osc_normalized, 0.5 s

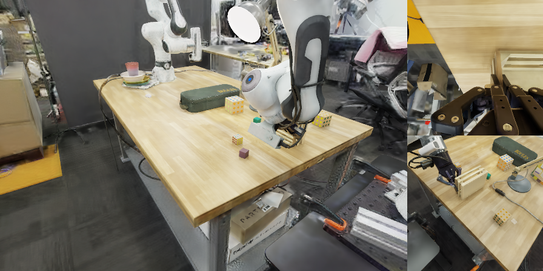R 412 -132 49, -8 -70 -71, 99 -11 0, 7. Camera 16 563 460, 72 -50 -49, -58 -82 -1

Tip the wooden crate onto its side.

[0.001, 0.062, 0.037, 0.019, 0.016, 0.048, 0.15]
